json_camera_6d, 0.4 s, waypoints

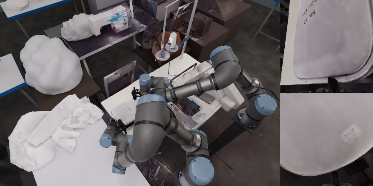R 46 97 1289, 5 62 79, -4 -79 62, 0. L -182 220 1223, 5 -19 98, 45 88 15, 3. Camera 1201, -1 -58 -81
{"right": {"position": [0.046, 0.097, 1.289], "rotation": [-0.998, 0.060, 0.012, -0.040, -0.786, 0.617], "gripper": 0.000}, "left": {"position": [-0.182, 0.220, 1.223], "rotation": [0.893, -0.433, -0.123, 0.448, 0.882, 0.147], "gripper": 0.003}}

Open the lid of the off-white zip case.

{"right": {"position": [0.036, 0.071, 1.272], "rotation": [-0.999, 0.042, -0.011, -0.041, -0.807, 0.589], "gripper": 0.000}, "left": {"position": [-0.186, 0.196, 1.208], "rotation": [0.854, -0.505, -0.125, 0.503, 0.863, -0.048], "gripper": 0.002}}
